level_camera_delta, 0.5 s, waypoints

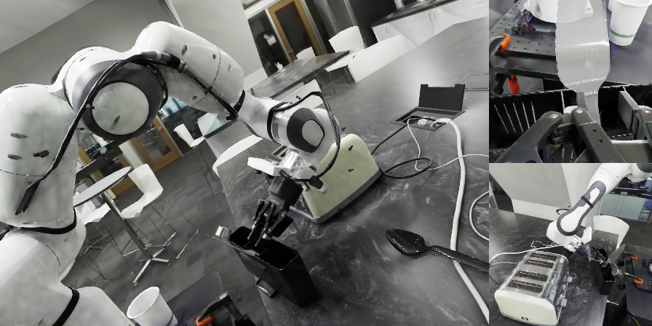R -181 383 627, -82 44 -36, -42 -5 91, 38. Camera 505, -17 30 94, 87 49 0

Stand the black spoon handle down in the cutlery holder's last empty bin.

R566459489492519479499
